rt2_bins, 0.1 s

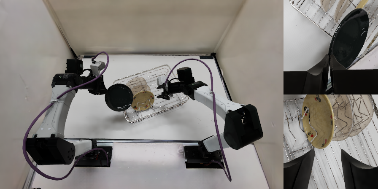R 310 -63 157, 16 87 -46, 96 -3 27, 49. L 276 223 229, 44 -55 -71, -49 -81 32, 5. Camera -120 23 855, 51 1 -86, 0 -100 -1

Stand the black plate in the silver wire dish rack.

0 126 122 130 128 128 128 1 128 116 132 133 122 125 255
